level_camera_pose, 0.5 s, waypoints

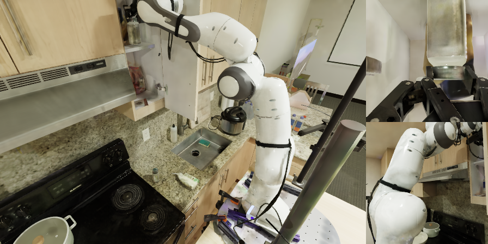R -246 59 994, -55 51 66, -77 0 -64, 44. Camera 1150, 0 56 83, 100 0 0
R438515498445551566423500436044

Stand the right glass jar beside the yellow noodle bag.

R436518500444550566424500435005
